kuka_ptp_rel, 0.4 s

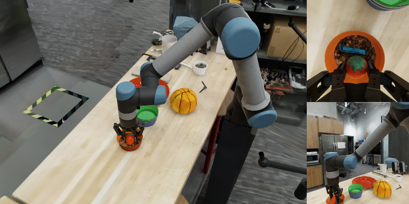R joints -150 -66 109 -133 -90 98, 416 397 56, -1 0 -100, -93 -37 1, 39. Camera -32 1098 1051, 31 -66 -68, -90 -43 0

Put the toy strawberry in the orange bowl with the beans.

PTP_REL {A1 0.04, A2 -0.03, A3 0.22, A4 -0.33, A5 -0.02, A6 0.04}
GRIP(52.9)
